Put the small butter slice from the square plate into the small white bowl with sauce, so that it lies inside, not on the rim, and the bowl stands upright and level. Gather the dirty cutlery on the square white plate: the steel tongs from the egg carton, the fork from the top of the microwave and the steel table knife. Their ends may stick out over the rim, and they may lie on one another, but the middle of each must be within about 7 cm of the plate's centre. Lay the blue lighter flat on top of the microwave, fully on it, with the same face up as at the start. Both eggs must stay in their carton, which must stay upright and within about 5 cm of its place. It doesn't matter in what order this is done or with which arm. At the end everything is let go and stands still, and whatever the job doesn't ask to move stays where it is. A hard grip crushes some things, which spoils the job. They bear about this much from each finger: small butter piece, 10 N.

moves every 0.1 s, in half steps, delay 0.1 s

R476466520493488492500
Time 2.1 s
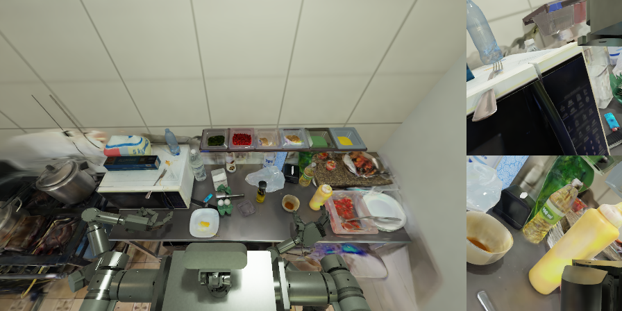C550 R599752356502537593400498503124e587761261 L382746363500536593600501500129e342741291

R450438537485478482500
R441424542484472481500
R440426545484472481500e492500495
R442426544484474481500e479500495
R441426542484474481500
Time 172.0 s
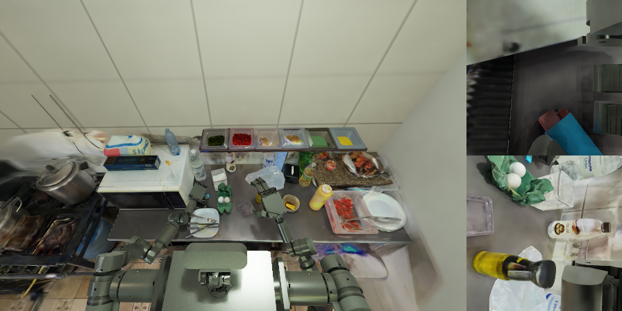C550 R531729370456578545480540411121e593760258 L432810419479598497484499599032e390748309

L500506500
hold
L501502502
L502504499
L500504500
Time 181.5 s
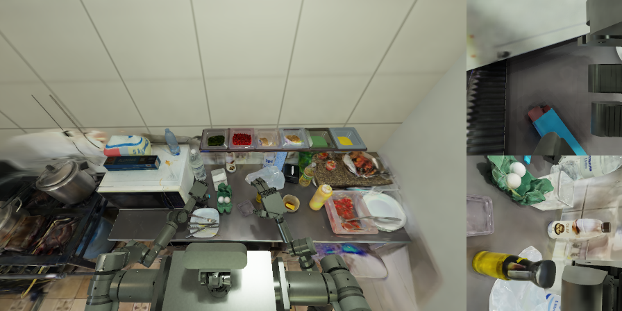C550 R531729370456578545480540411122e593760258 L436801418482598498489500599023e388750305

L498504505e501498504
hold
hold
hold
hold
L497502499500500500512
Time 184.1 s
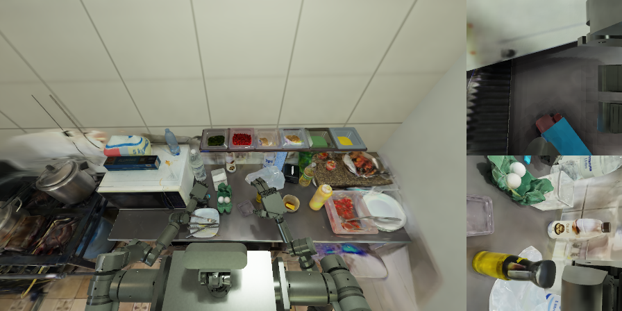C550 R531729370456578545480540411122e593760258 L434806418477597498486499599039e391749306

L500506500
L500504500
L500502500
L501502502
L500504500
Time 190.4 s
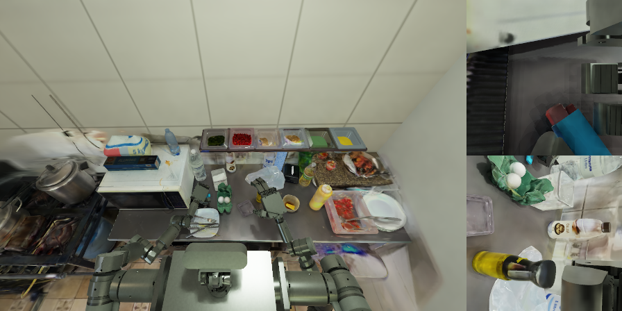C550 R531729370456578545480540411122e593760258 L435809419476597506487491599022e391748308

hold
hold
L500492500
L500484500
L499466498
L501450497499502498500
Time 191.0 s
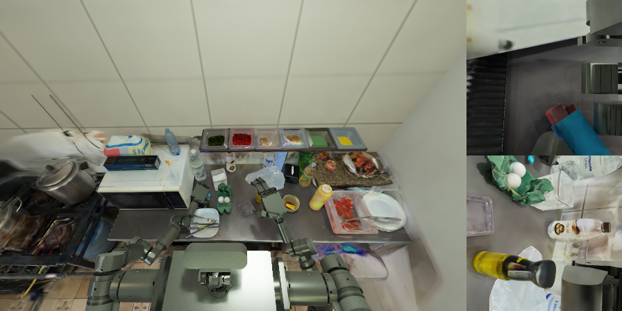C550 R531729370456578545480540411122e593760258 L435806419476597506487491599022e391749306

L501432491499504496500
L499414487499506496500
L504404488500506494500
L498406488500504496500
L501406487500506496500
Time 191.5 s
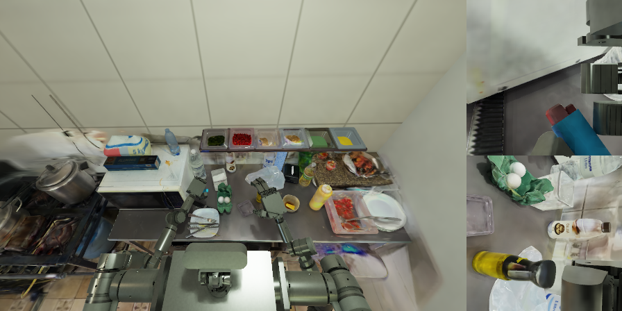C550 R531729370456578545480540411122e593760258 L435784417478597507490491599022e393754297

L501402487500506496500
L501406487500506496500
L502404489500506496500
L498402490499506498500
L495400493499506498500
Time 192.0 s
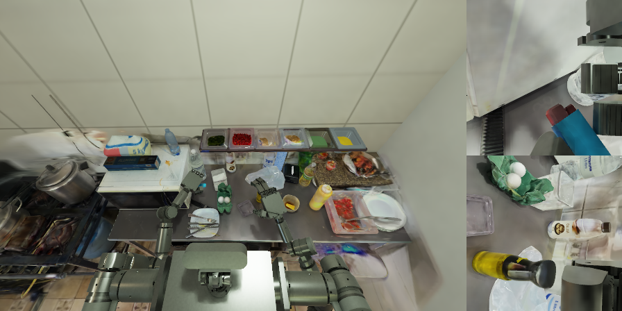C550 R531729370456578545480540411122e593760258 L435758413482598508496492600022e402754297

L484406502501506504500
L472406511504506509500
L463410516502506512500
L460418518501506515500
L449430518503504518500
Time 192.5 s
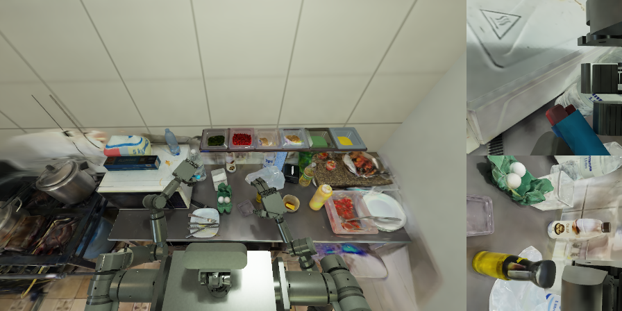C550 R531729370456578545480540411122e593760258 L428733415476597510503491600022e401747311

L439438519505500519500
L433440520505500519500
L433442520506500521500
L448456516504498516500
L466470511504498509500
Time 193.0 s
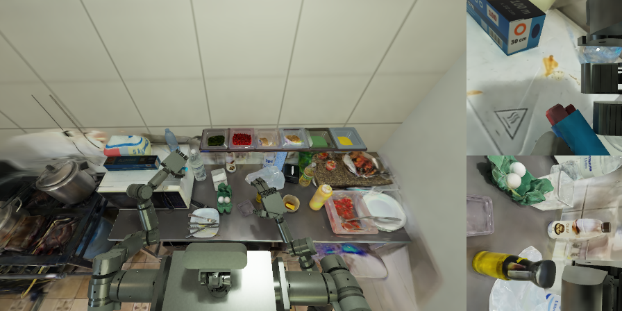C550 R531729370456578545480540411122e593760258 L412717419459590514505487599021e391738324

L483484506
L494496502
hold
hold
L495502508502502510500e488496502
L472510528506504538500e456490504
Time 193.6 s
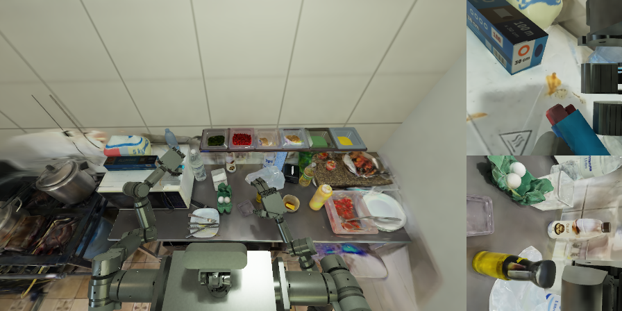C550 R531729370456578545480540411122e593760258 L408714420455588515506486599021e386735326

L442522548512506570500e422480504
L415528558513508589500e400472498
L395530556510508593500e395462495
L398528542506506581500e410464490
L428518524502502551500e443474492
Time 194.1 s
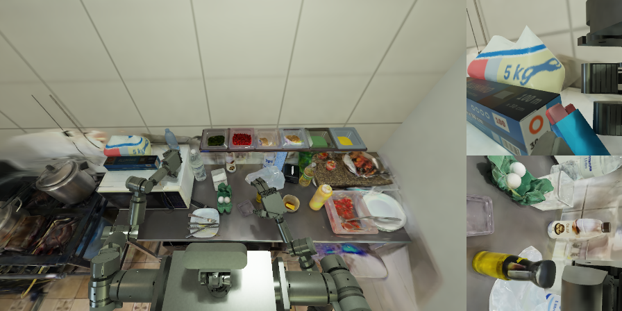C550 R531729370456578545480540411122e593760258 L389721433411536527524487596022e367730326

L472508506500500517500e480490497
L494500502
hold
hold
hold
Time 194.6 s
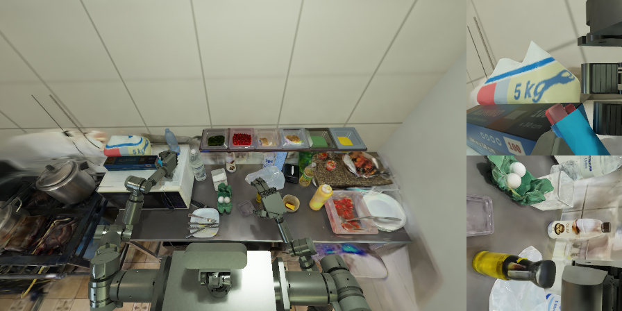C550 R531729370456578545480540411122e593760258 L382722435406522527526491596021e361727325

hold
L498500501501498502500
L496500500501496504500
L496502500
L496502500500496504500
L494500500500496504500
L496500501500498504500
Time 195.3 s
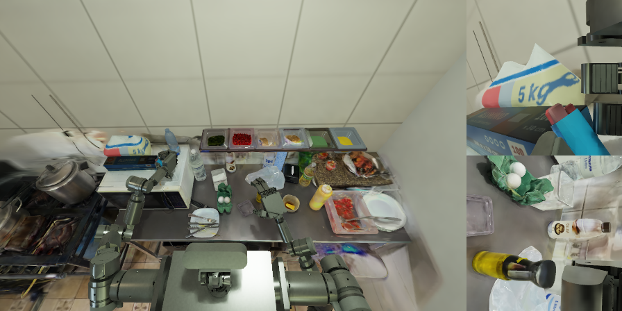C550 R531729370456578545480540411122e593760258 L381722435405519525524491597021e362727325

L496502501500498504500
L496502500501496504500
L496500500
L496502500500496504500
L496502500500496504500
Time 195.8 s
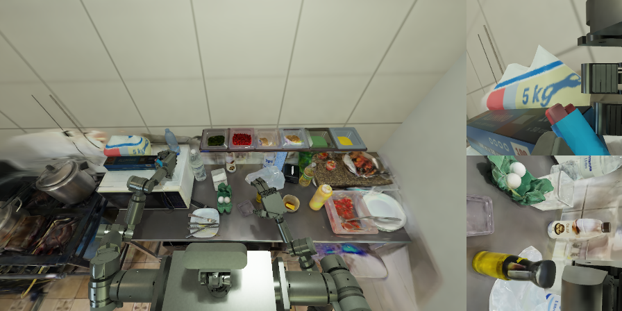C550 R531729370456578545480540411122e593760258 L380722435404515523521491597021e363727326

L496502501501496504500
L496502500501496504500
L496500500
L496500501500498504500
L496502500500496504500
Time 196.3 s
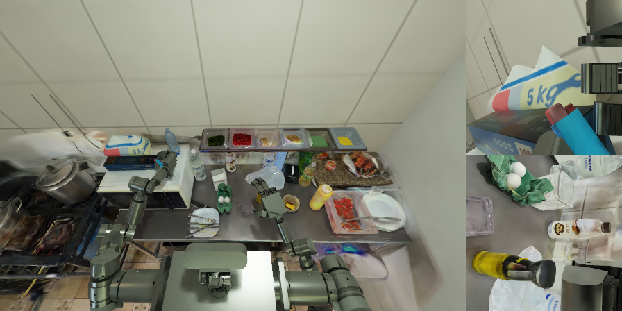C550 R531729370456578545480540411122e593760258 L379722435403512520519491598021e364728326

L496502500500496504500
L496500500500496504500
L494502500501496504500
L494502500501496504500
L496502500
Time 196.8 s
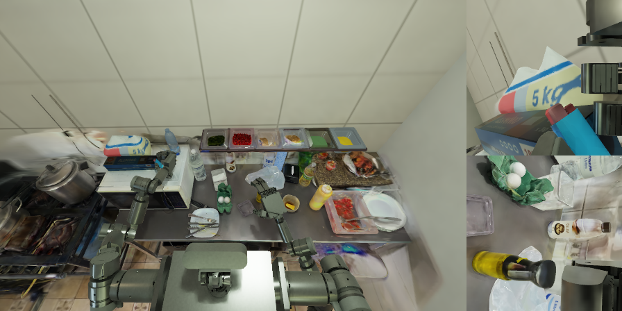C550 R531729370456578545480540411122e593760258 L377722435402508517516492598021e366728326

L500502500
L500504500
L500504500
hold
L500502500
